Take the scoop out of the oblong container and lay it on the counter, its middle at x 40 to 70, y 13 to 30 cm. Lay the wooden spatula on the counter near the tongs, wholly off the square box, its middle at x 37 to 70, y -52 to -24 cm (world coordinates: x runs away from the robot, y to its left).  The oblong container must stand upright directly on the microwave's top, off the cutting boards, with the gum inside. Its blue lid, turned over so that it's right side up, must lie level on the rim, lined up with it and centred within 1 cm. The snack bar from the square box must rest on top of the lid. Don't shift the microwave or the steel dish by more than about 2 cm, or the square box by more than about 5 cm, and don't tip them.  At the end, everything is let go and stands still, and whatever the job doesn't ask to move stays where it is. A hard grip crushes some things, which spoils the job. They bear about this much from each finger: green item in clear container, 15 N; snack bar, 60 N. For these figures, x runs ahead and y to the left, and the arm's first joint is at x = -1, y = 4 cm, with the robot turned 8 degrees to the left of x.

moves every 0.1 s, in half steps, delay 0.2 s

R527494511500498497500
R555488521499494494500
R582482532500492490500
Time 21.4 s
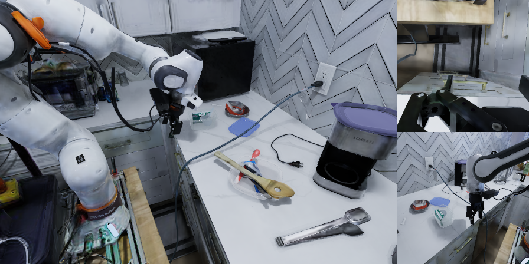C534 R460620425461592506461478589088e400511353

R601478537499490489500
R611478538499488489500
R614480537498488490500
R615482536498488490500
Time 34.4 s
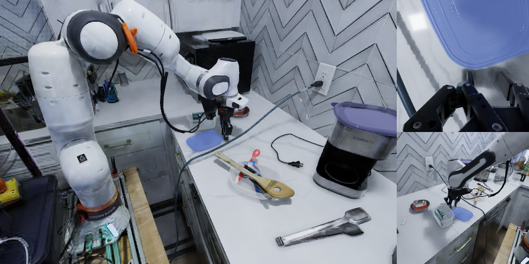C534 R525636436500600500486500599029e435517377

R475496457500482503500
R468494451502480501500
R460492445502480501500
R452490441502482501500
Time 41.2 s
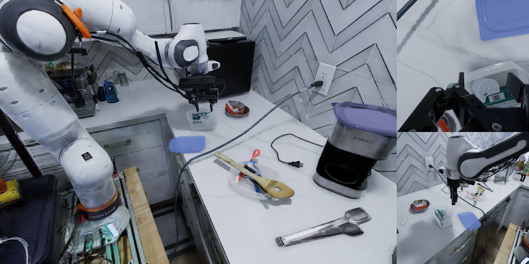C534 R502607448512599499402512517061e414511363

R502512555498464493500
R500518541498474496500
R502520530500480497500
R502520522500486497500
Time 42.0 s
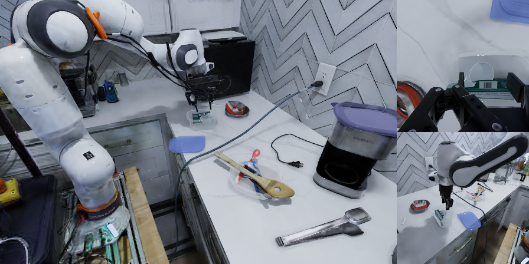C534 R502612458515599500401515492061e419512369

R496514515501492498500
R497510510501494498500
R497506507
R497502507
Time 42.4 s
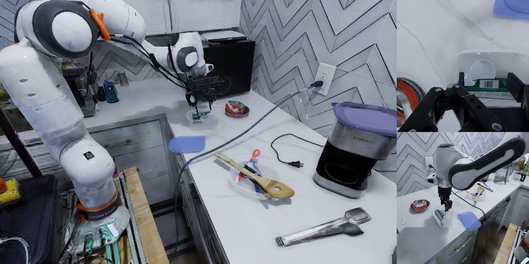C534 R502614459515599500402515490061e419512370

R496500505
R496500505
R496500505
R496500502
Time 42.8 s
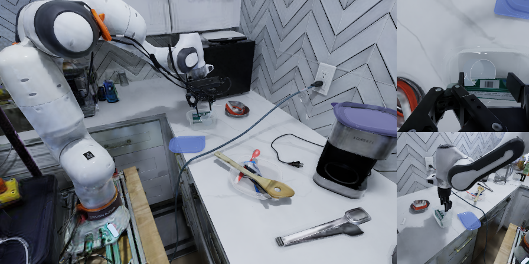C534 R502614460516599501402516489061e420512370

hold
R498502496
R499502494
R499500494
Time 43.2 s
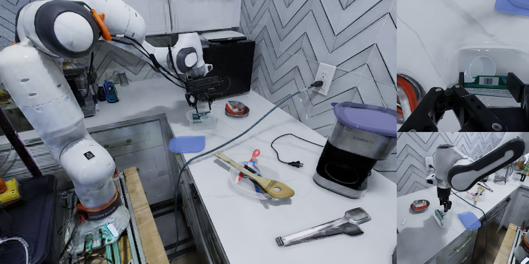C534 R501614461516599501402516488061e420512370

R499498494
R500498497
hold
hold
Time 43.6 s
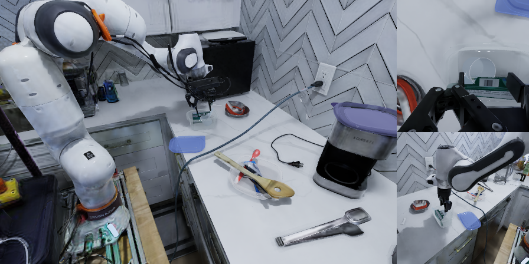C534 R501615460516599501402516489061e420512370

R498498499
R498498499
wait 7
R504520498500496500500
R508542496500494500500
R510552498
R511554499
R513552503
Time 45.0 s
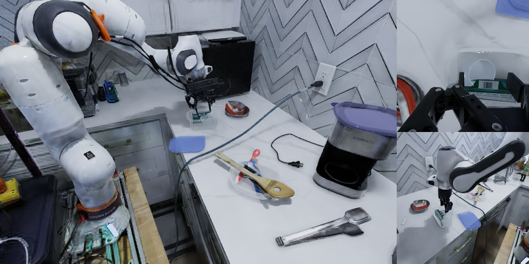C534 R501618459517599502402517487061e420512370

R515548507
R515544507
R515540507
R515530507
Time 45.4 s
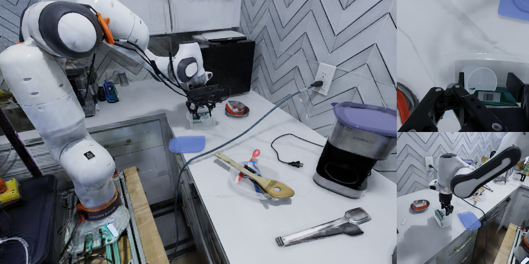C534 R502624459516599502402517486061e421512372

R512520507
R511514506500500500460
R511510506500500500460
R511508506498500499460
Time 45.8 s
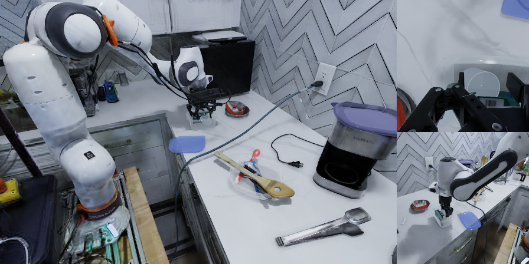C534 R502626459516599502402517486058e423513373

R510508503498500499460
R509508505499500502460
R507508503499502502460
R510506498
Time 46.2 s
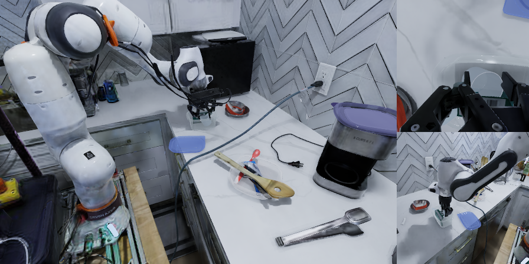C534 R503626459517599502403517485047e423513373

R512502492
R511500486
R512496482
R511490480499508502490
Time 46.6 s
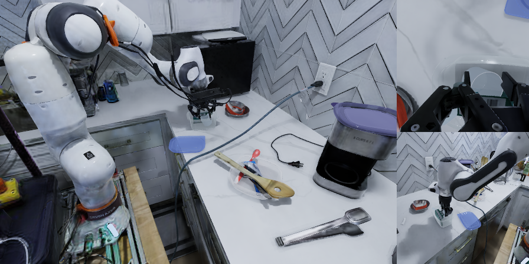C534 R504626459517598502403517486047e423513373

R509484479499514502490
R503472480499518502490
R498462478499520502490
R489448476499516502490
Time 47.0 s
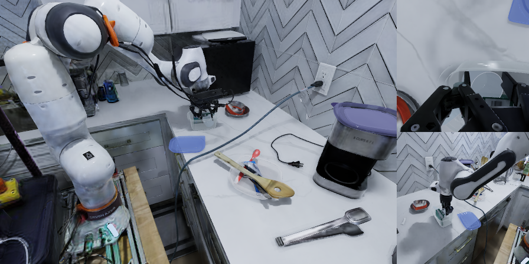C534 R506626456517598502402517489047e423513373

R483434473499512502490
R479418472499508502490
R474404474499508502490
R472390477499506502490
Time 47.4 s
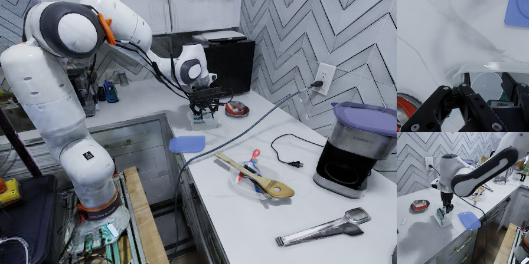C534 R506621455517598501402517493047e421512370

R471382482499506502490
R473410486
R475440493
R477470494
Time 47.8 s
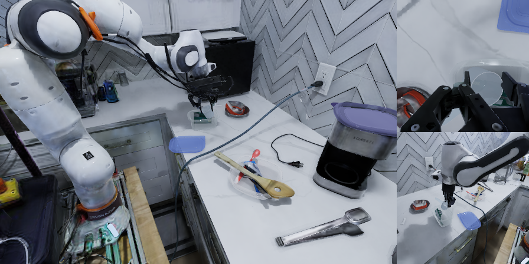C534 R505607452519598501402519495047e416511365

R478486498498504506490
R480490499498504506490
R482488501499504504490
R483488502
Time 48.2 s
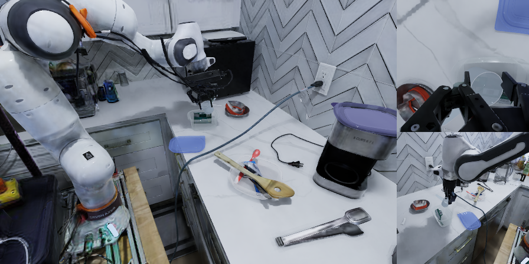C534 R504605451518598500402518495047e415511363

R487490503
R492492501
R496494499
hold
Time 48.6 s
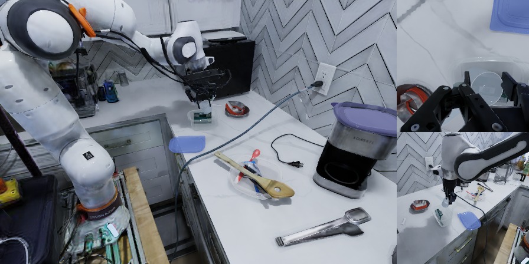C534 R502604452517599500402517496047e414511363

hold
hold
hold
hold
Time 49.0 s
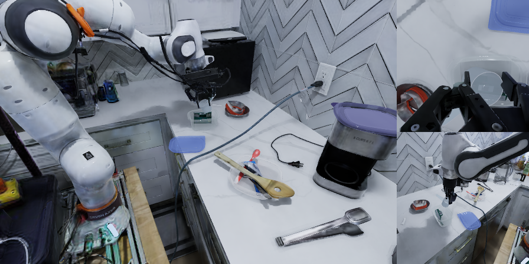C534 R502603452517599500401517497047e414511363

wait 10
R510502485498512509490
R520502472496526517490
R531500461494538526490
R541498461495544529490
R549498465493546531490
R548500469493548531490
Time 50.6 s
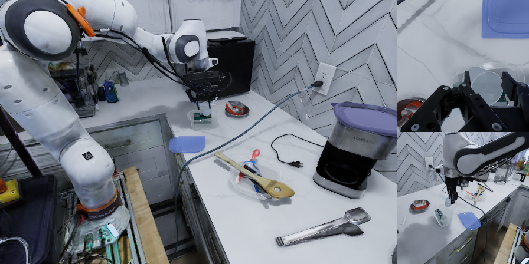C534 R503604445506600497401507511047e416511364

R548500472493548531490
R548502472492548529490
R546514475492546529490
R544526477492544529490
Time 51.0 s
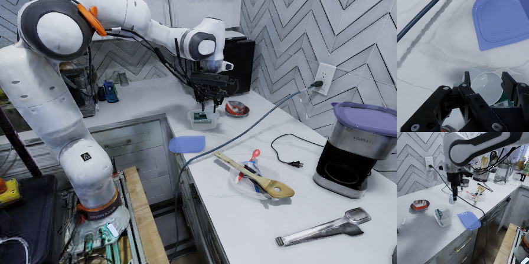C534 R508604438490599495407493535047e422512368

R539550483493540528490
R537570486493538525490
R528558494493526518490
R524558499494522513490
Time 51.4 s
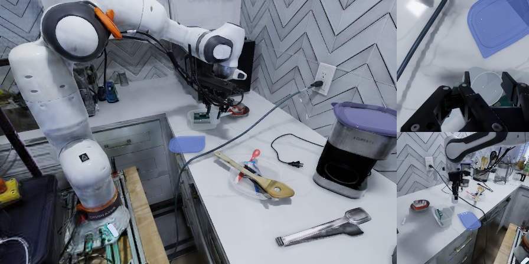C534 R512610434476597496418482554047e429514372

R519552502496518512490
R519548502497518510490
R520544501498516509490
R522532502498512506490
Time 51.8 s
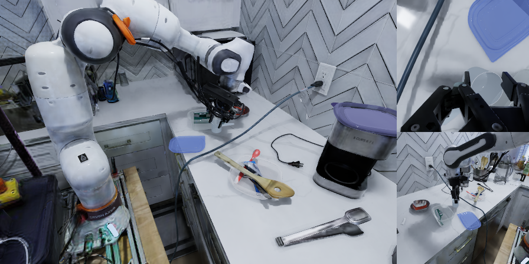C534 R512619432468595496425477562047e435517376

R522528505500508503490
R522524508499506502490
R522524508
R522522508
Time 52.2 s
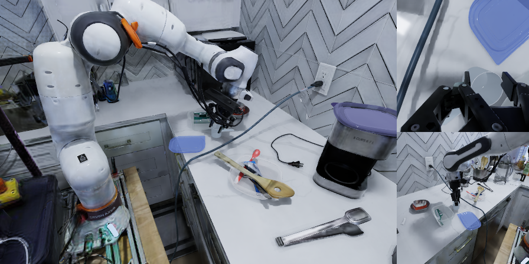C534 R512623431465593497428475565047e438518377

R522522508
R522522508
R522522508
R521520506
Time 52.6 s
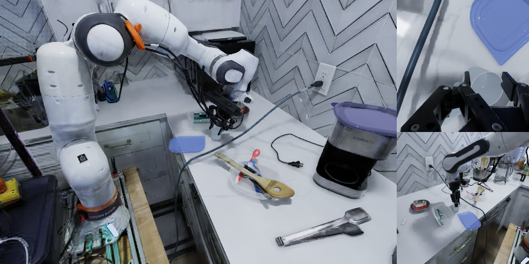C534 R513626432464593496429475565047e439519378

R519516505
R518512507503504497517
R518508507503504497517
R516508505503504497517
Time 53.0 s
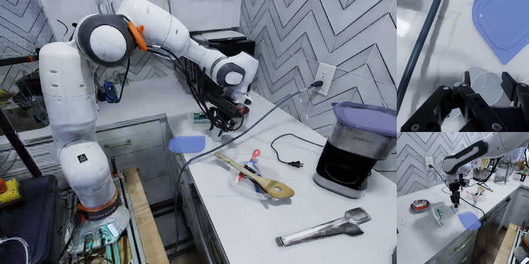C534 R513627432464593496429475566047e440519379

R516508503501502498511
R513508503
R510506503
R507502503
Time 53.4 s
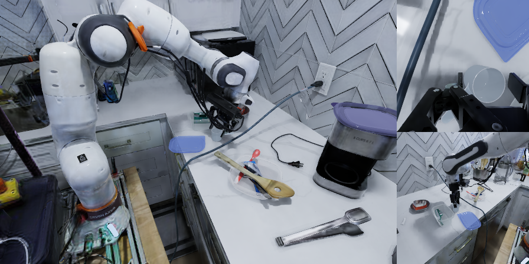C534 R514628432465593497429475566064e440519379

R505498504
R503498503
hold
hold
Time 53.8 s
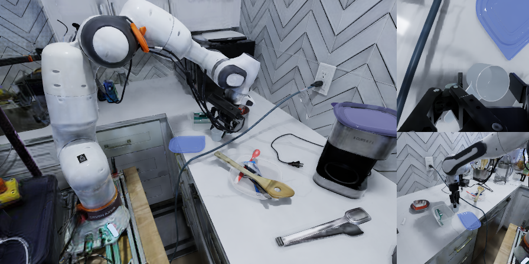C534 R515629432465594498430475567064e441520380

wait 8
R497468500
R497440500
R499416504505496497500
R501404506512492492500
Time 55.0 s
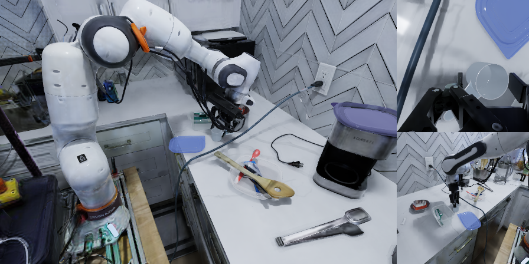C534 R516627433464593497429475566064e440519379

R498404512523484485500
R496408515531476481500
R494422521536472478500
R495436522540470476500
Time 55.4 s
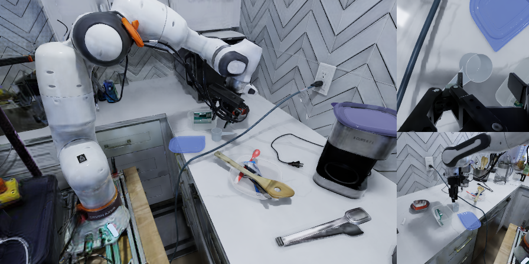C534 R517614436469595503424473560064e437517376

R492458522543468473465
R492472522543468473465
R491490524543468473468
R493500525543470473478
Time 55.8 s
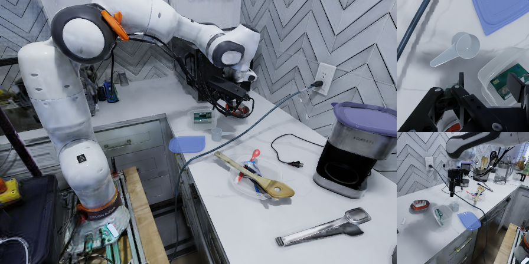C534 R519605441478596518413472541051e431514371

R493506525543470473488
R494508523541470471500
R495508522542470470500
R495506522542470470500
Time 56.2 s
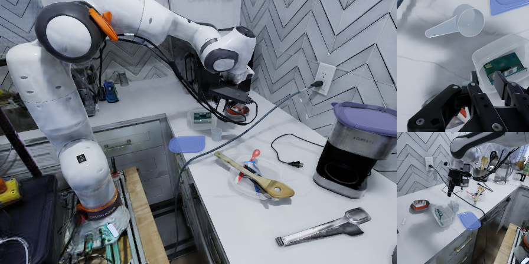C534 R520605447484592536405475521029e427513369

R494504508529480477500
R495504506526482477500
R495502506525482479500
R495502509526482480500
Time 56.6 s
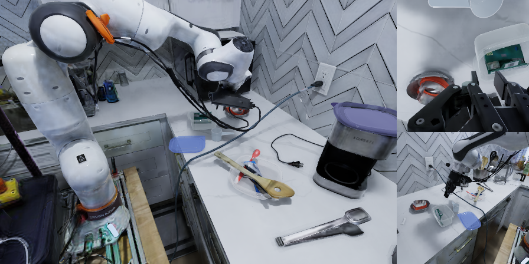C534 R520606452488586550402483505029e426513368

R493502502518488484500
R494504501517490485500
R495504503517488485500
R497504507519486482500
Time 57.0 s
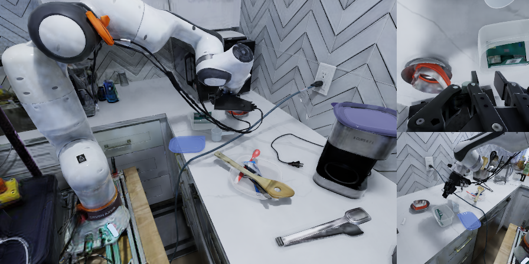C534 R521606454489581558401490495029e426513367

R497508507518486484500
R497510503513492487500
R498512499505496491500
R498512496502500494500
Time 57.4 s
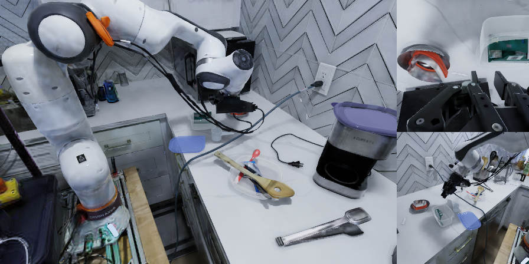C534 R520605456489575565401496487029e426513367

R497510495
R498510493
R498510493
R497508495
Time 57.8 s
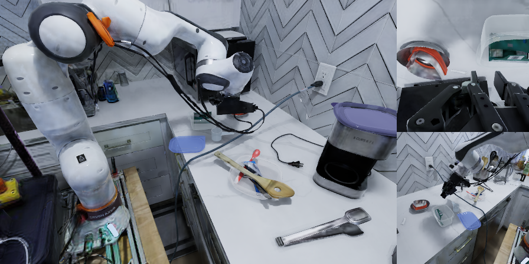C534 R521605456489575566401497486029e427513367

R495504496
R495498496
R495496496
R497492497
